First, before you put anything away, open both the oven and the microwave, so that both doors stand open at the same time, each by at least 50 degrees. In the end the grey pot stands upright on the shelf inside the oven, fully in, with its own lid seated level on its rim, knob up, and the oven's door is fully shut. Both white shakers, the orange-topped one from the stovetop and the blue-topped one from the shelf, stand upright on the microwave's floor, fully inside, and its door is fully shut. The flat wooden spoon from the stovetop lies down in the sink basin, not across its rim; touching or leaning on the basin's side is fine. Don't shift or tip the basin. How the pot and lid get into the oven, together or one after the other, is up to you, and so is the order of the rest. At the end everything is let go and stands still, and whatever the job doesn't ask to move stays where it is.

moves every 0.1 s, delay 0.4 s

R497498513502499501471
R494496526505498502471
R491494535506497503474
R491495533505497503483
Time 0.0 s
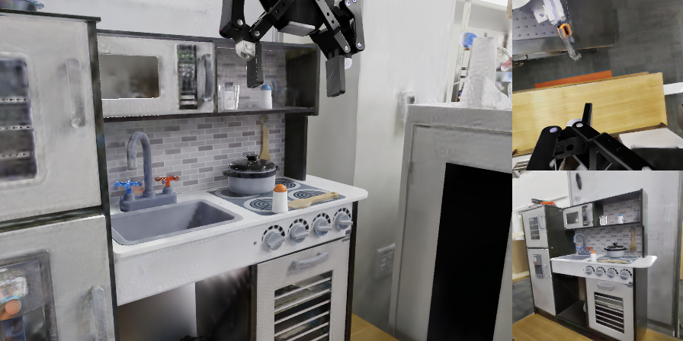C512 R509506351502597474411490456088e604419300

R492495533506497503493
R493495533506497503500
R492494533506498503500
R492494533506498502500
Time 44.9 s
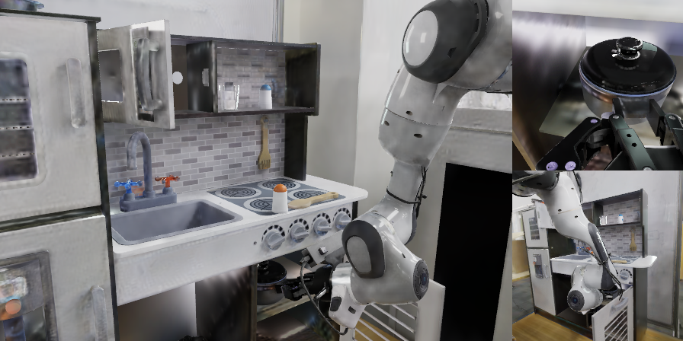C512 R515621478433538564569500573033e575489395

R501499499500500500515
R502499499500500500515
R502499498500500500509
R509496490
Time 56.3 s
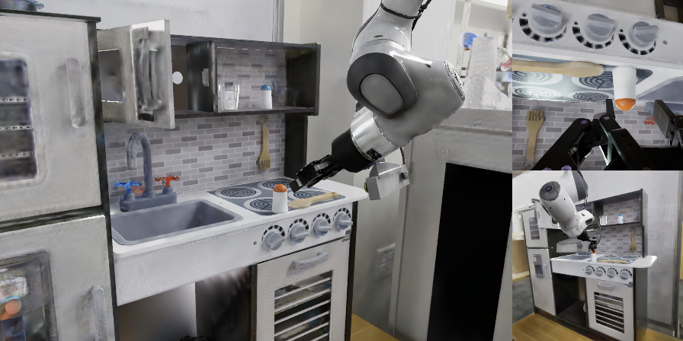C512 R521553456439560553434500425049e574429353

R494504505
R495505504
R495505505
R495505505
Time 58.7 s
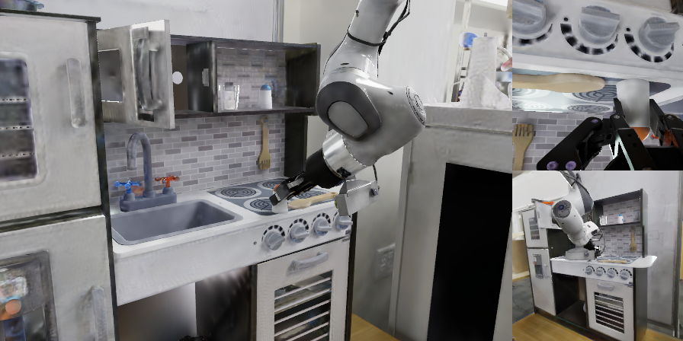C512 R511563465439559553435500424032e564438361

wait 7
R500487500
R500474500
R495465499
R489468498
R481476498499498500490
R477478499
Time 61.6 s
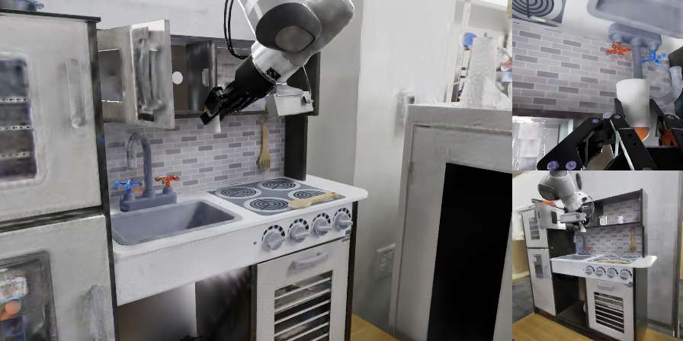C512 R473519462434559545444500417031e564431349

R469489501499498499490
R467492502499498499490
R466497505
R467501505500499500490
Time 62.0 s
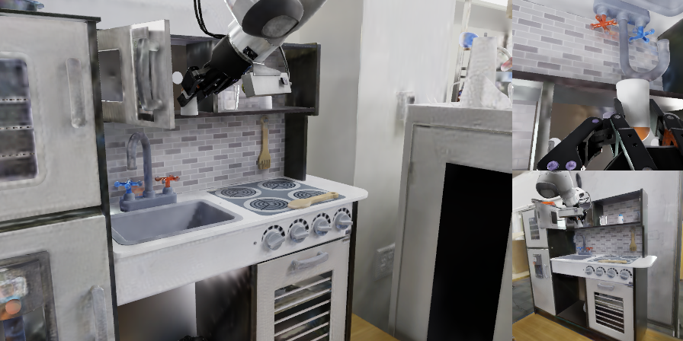C512 R464511461432559543446500416031e562431348

R480502504
R483502505
R483500504
R478502502
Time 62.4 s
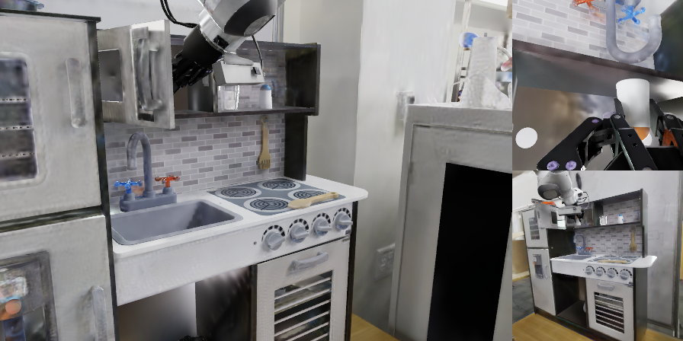C512 R449507462431560541449500414031e556436349

R485504502
R491503504
R492503504
R492506504
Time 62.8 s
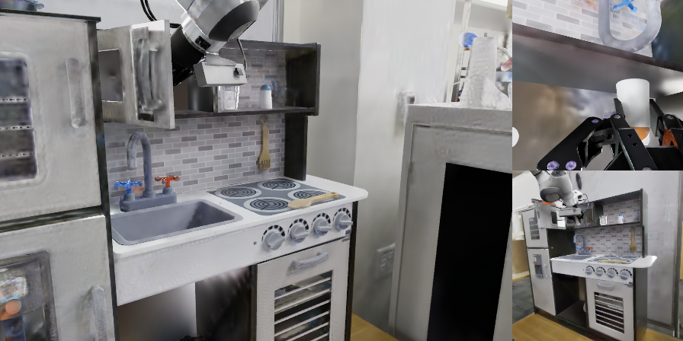C512 R441507463430559541449500414031e551440351

R492506503
R493504503
R493504502
R493505503
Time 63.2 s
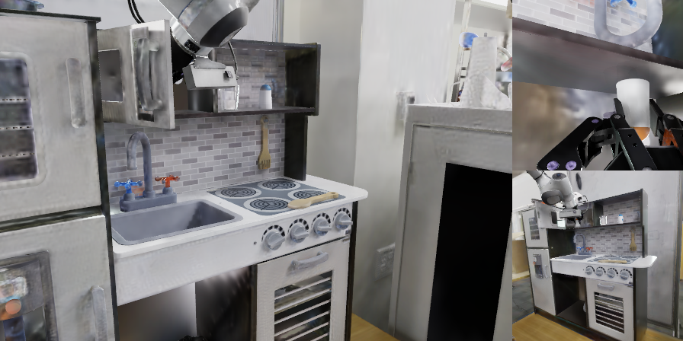C512 R437509464430559541449500414031e548443352

R495504502
R497502501
hold
hold
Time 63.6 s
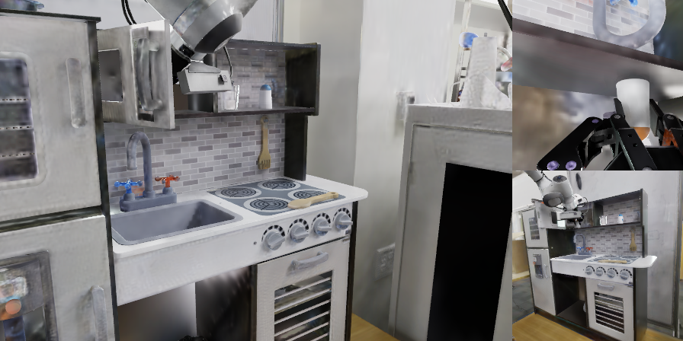C512 R435510465431559541449500414031e546446353

hold
hold
hold
hold
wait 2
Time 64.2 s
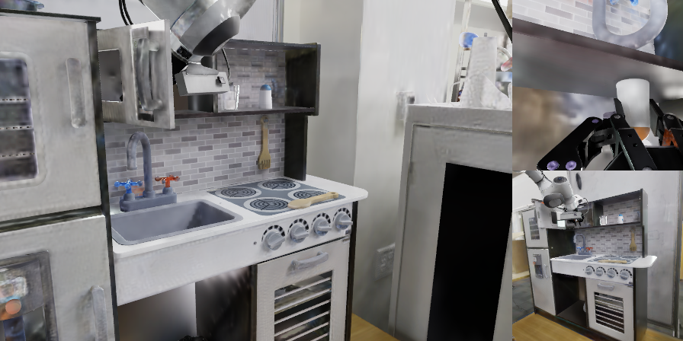C512 R434511466431559541449500414031e545447353

hold
R500500500500499500519
R500499500500499500519
R501498499500499500519
R502498498500500500513
R510493494
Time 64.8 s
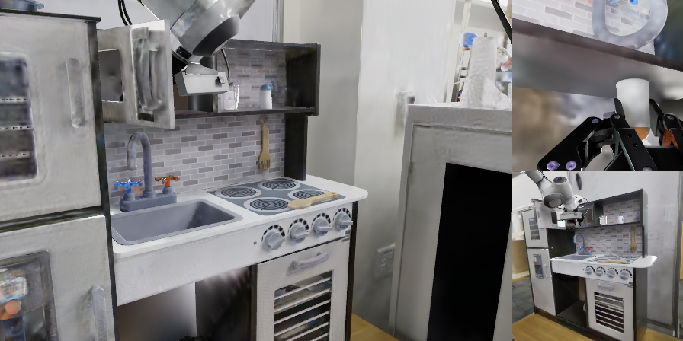C512 R434511466431559541449500414031e545447353

R517487490
R526483488
R529485488499501500500
R533494495498503499500
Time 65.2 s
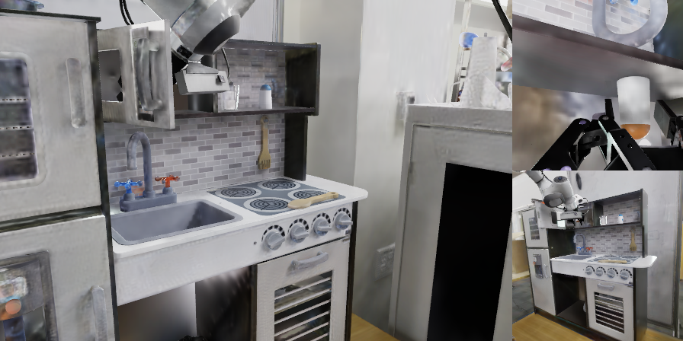C512 R434510465430559540450500414050e546446353

R533499500498504499500
R533502503498505499500
R533502503497505499500
R533502504497505499500
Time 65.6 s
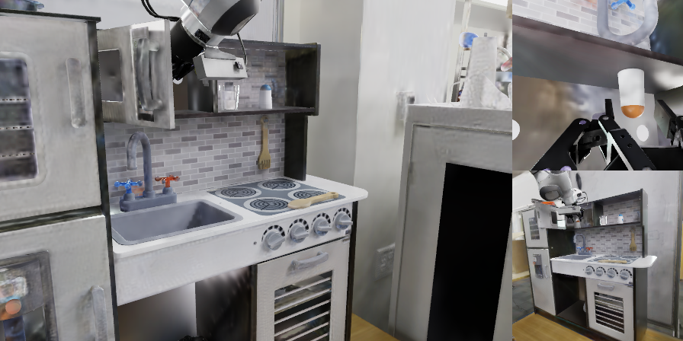C512 R444504462431560541448499414050e552438349

R533503504497505499500
R532503506498505500500
R532501508498505500500
R531500511499505500500
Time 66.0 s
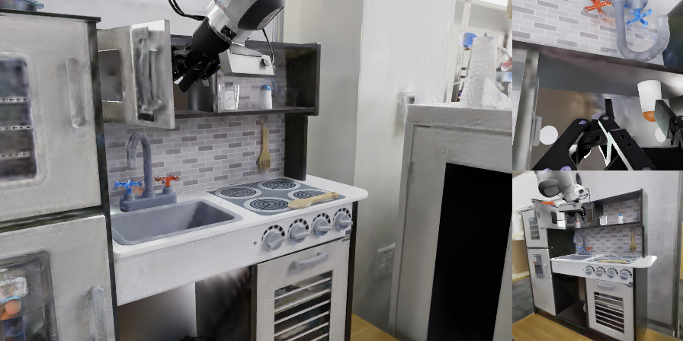C512 R458504464435562544442497419050e558433346

R530500512500505500500
R528500515500506500500
R527499517501507500500
R524498520502507500500
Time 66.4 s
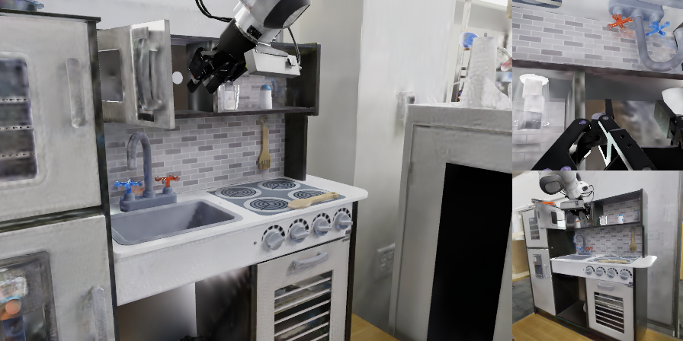C512 R471505468439564547436495424050e562430345

R523499521502507500500
R522500523502506501500e503503510
R522498525503506501500e503504512
R522497525503506501500
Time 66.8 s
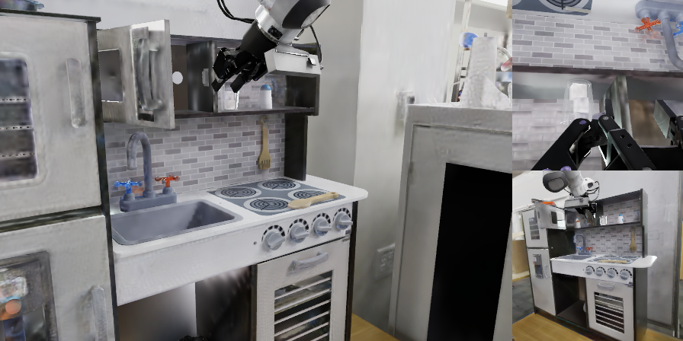C512 R483504475444563553429495430050e565429346

R520498523503507500500
R519498523503507500500
R521498524503507501500
R512499514502503501500
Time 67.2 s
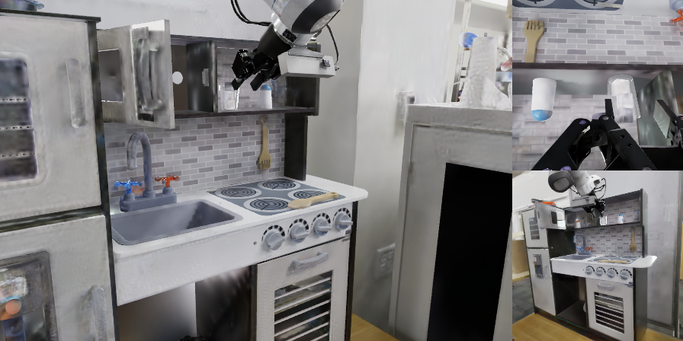C512 R493503485449561560422497437050e566431350

R511499512502503500500
R510499511501504500500
R513499515501504500500
R508500510
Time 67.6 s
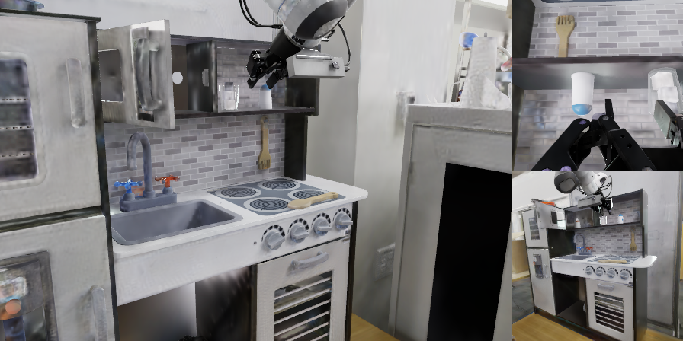C512 R502503495455558567417499445050e565433353

R505499507501502501500
R506500506
R506501507501502500500
R505500506
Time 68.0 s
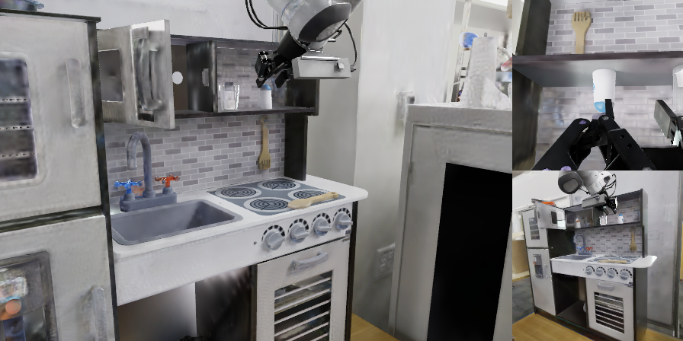C512 R506502500458557570414500449050e564434355

R504499505501502500500
R504500505
R505500506
R504500504500501500500
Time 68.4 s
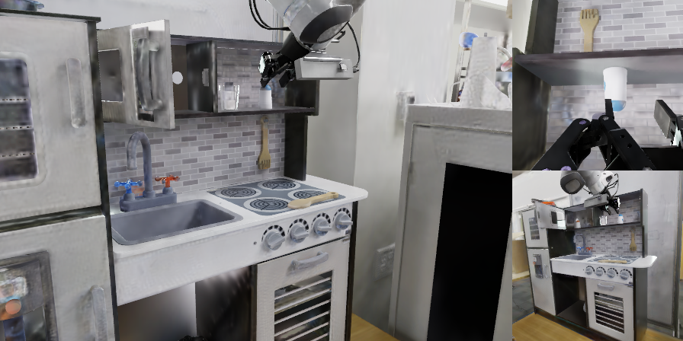C512 R509502502459556572413500451050e564435356

R502500501
hold
hold
hold
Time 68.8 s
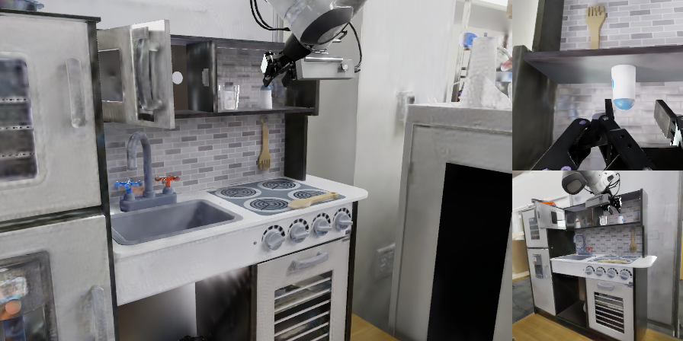C512 R510502505461556573412500453050e564436357

hold
hold
R495506507500500500512
R491512515500500500512
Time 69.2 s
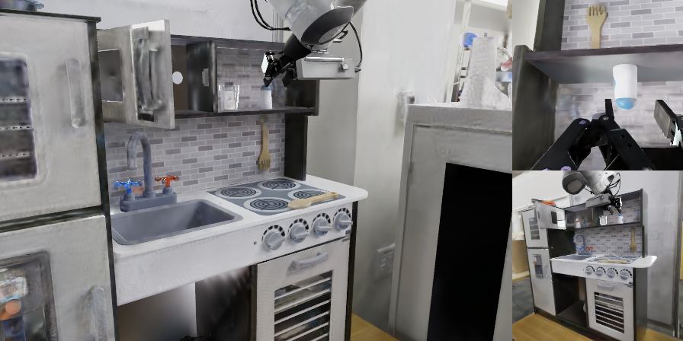C512 R511502505461556573412500453050e564436358

R488515520501500500509
R491513518
R493507513
R495503508
R495504508
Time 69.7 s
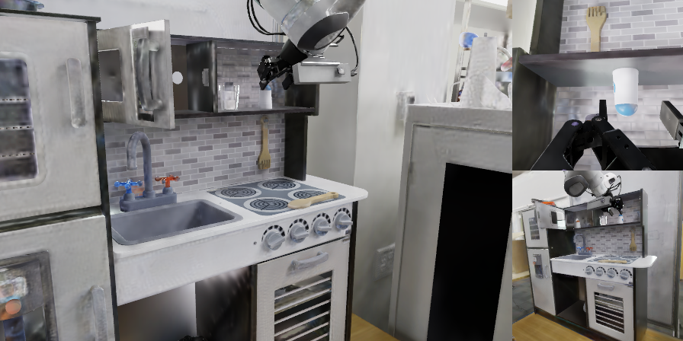C512 R508505508461556573412500453061e562439360

R496504507
R497504508
R497504507
R496503507
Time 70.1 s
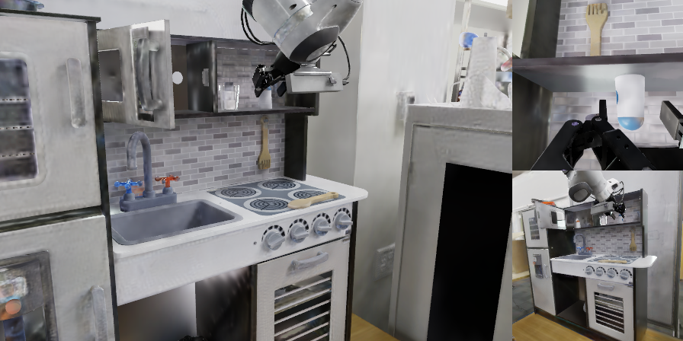C512 R506508512461555574412501453061e559444364

R496504507
R498503505
R499501503
hold
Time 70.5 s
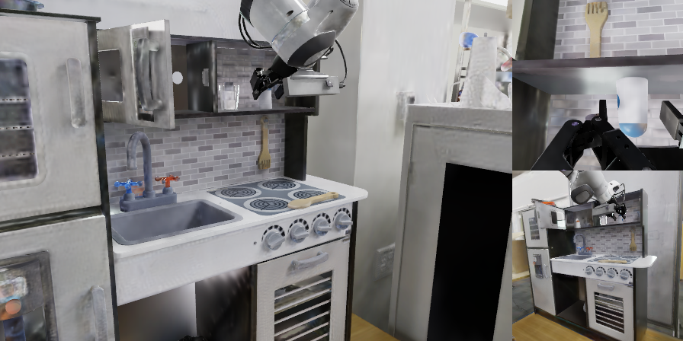C512 R505510515461555574412501453061e558447366

hold
hold
hold
R500500501499500500460
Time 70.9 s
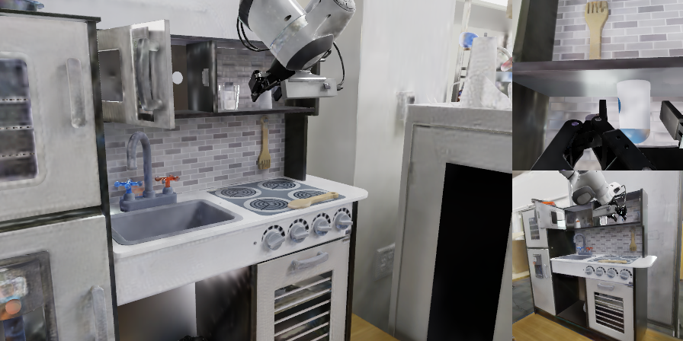C512 R504511516461555574412501453061e557449367

R500500500499500500460
R500501500500500500460
R499501500500500500460
R500500500500500500460
R500499500500500500468
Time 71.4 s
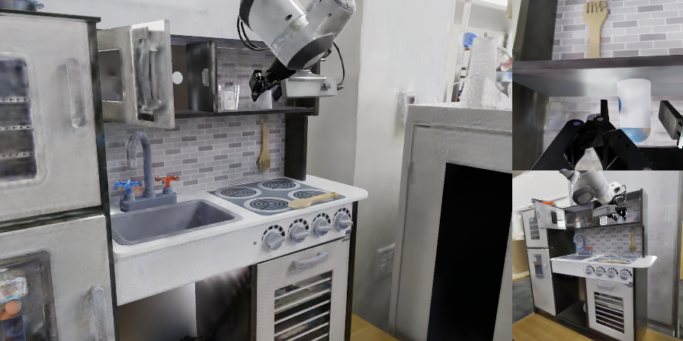C512 R504511516461555574412500453058e557449367

R500500500500500500468
R500500500500500500468
hold
hold
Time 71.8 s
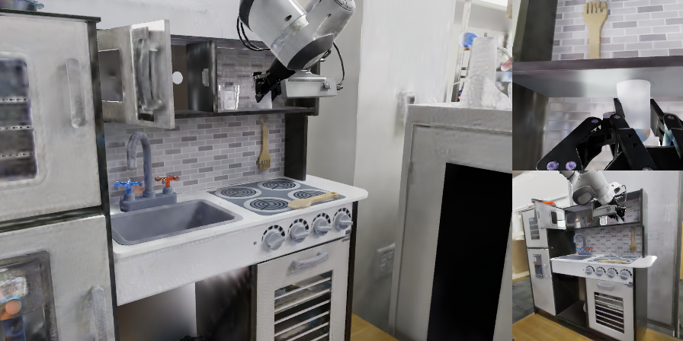C512 R504511517461556574412500453031e557448367

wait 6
R500492491
R501485482
R497486470
R493494466500499500490
R491501466
R491499467500499500490
R490496467500498500490
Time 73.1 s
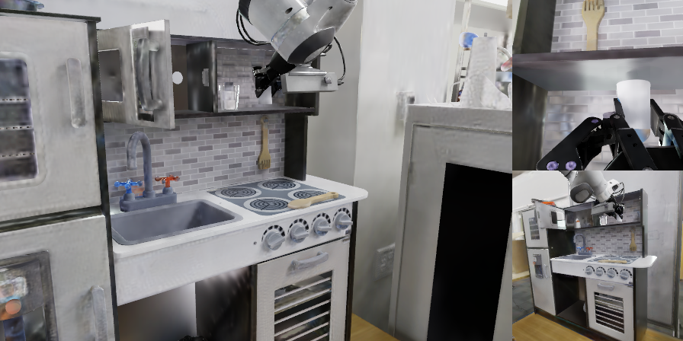C512 R504508514461555574412500453032e557446365

R488496467
R486498469500498500490
R483499470500497500490
R482499472500497500490
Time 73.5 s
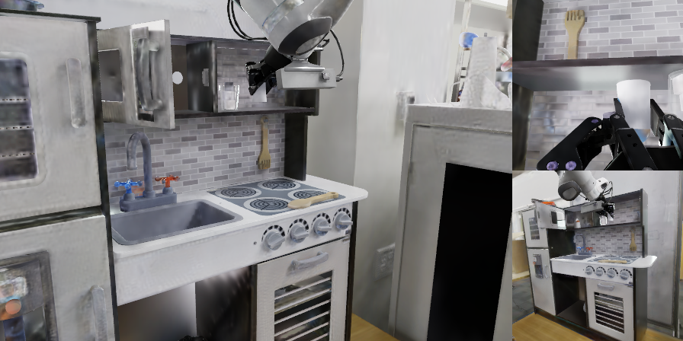C512 R499506499460555573413500452032e560438357

R481498474500497500490
R478499474500497500490
R477499475500497500490
R477499477500496500490
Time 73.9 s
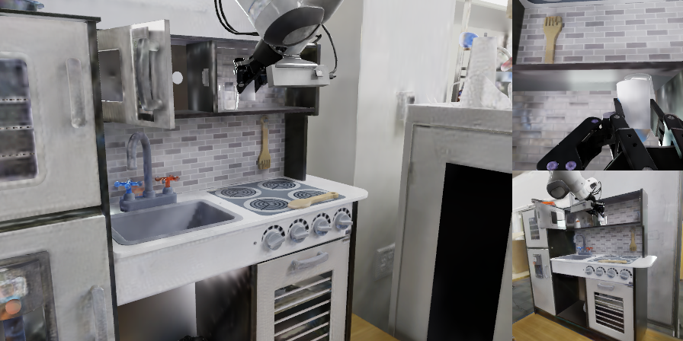C512 R492505487457555571414500448032e562434352

R476500478500496499490
R474500482500496499490
R471502484500495500490
R469504491500494500490e492506504
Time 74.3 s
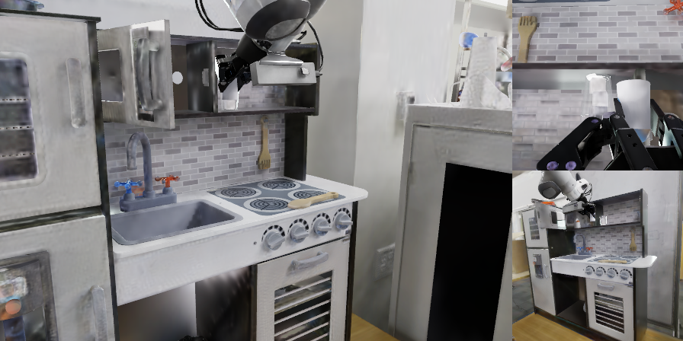C512 R482504477453555569417500444032e561432348

R469503499500494500490
R467504503500494500490
R467507503500494500490
R480503505500496500490
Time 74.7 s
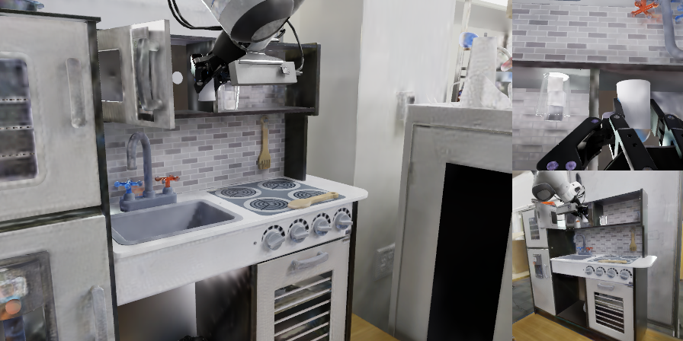C512 R471504469449555566421500438032e558433346

R484502505500496500490
R483501503500496500490
R479503503500496501490
R486504504
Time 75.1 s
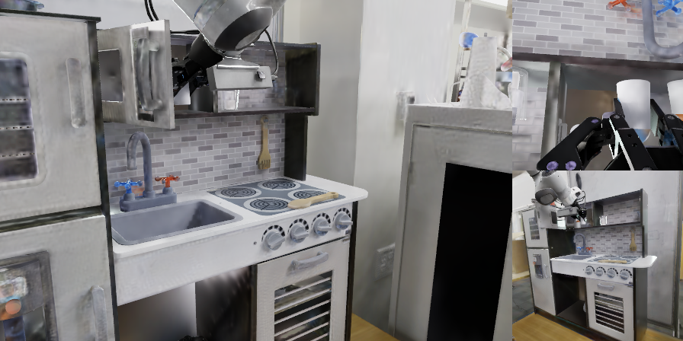C512 R458506469443555561427500432032e553437348

R491504504500498500490
R493503504
R493504505
R494505504
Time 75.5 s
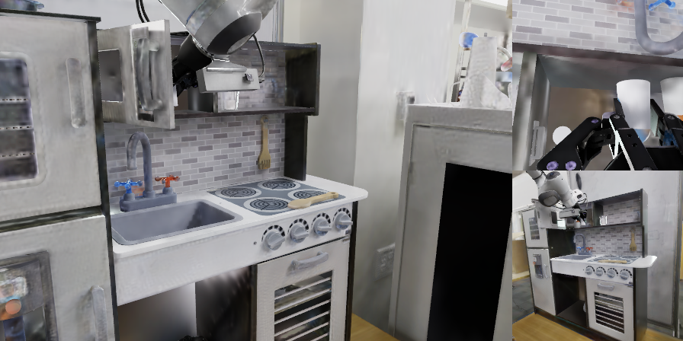C512 R451508471440555558430500428032e550440351

R493504503
R494503503
R494503504
R496503502
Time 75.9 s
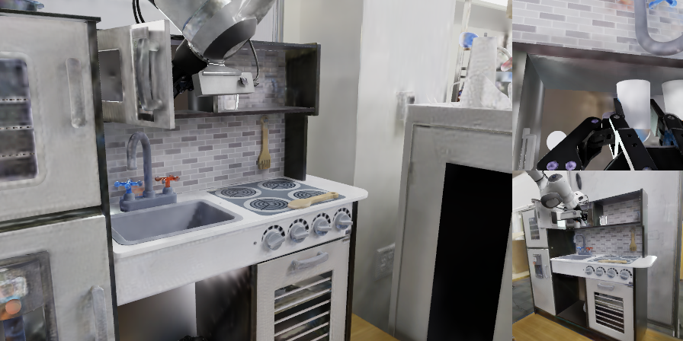C512 R449509472439555557432500427032e548443352

R498501501
hold
hold
hold
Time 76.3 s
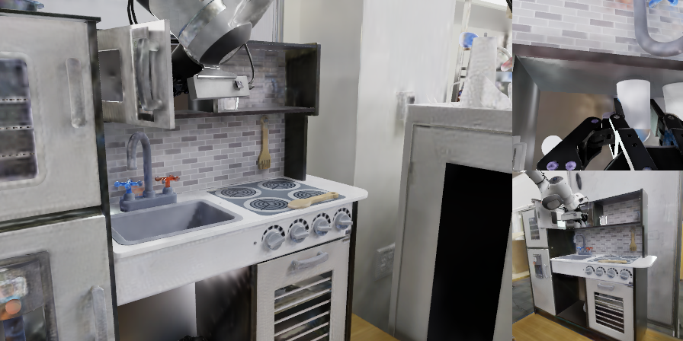C512 R446511474439555557432500427032e547445353

hold
R500500500500499500516
R500500500500499500516
R501499499500499500516
R502498498500500500510
R509492491
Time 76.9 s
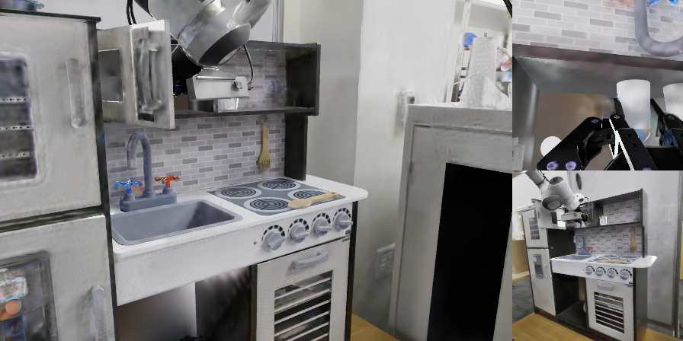C512 R446511474439555557432500427032e546445353

R516487485
R522484477499499499500
R523486474499498497500
R523494471497496494500
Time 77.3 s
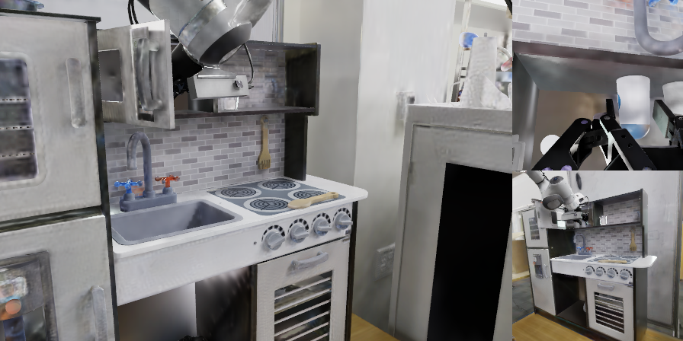C512 R446510474439555557432500426047e547445353

R520498469496495492500
R520501468495495491500
R521500469496495491500
R521500468496495490500
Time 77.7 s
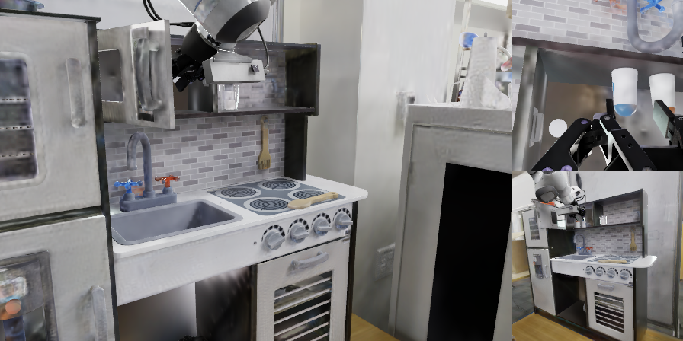C512 R455504465439557555434501425047e555435346

R521499468496495490500
R520500468495495490500
R520500468495495491500
R521499470496495491500
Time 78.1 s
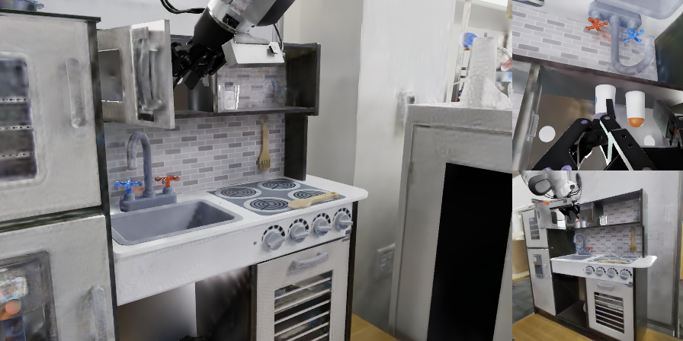C512 R462503452443568546440504420047e563427337

R520499469496495491500
R519499468496495490500
R519499469496495490500
R517498468496497492500
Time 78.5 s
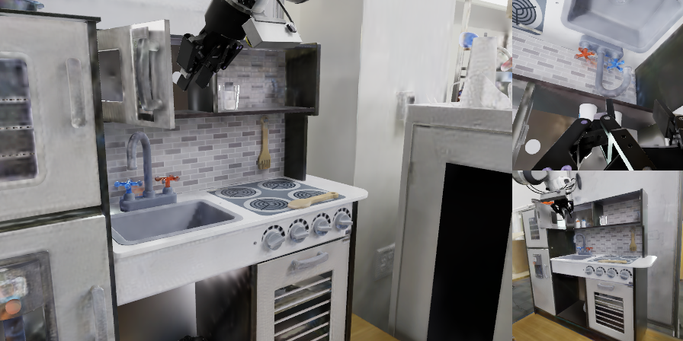C512 R470503439449578537447506415047e574422332

R515498467496499493500
R510498465496502494500
R507498465496505495500
R502498465497509496500
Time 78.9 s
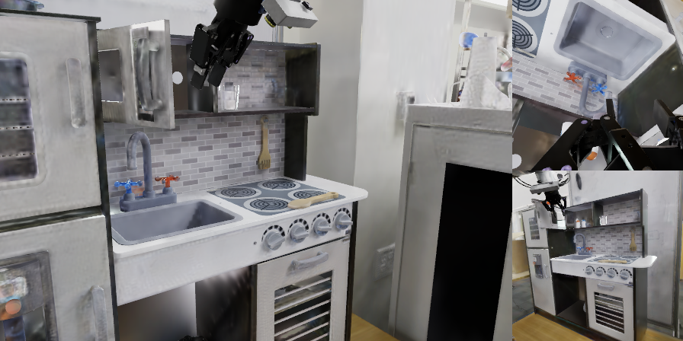C512 R478502426458586529454507411047e586419329

R499497466498512497500
R494496466498515499500
R492497467498517500500
R489498469498518500500
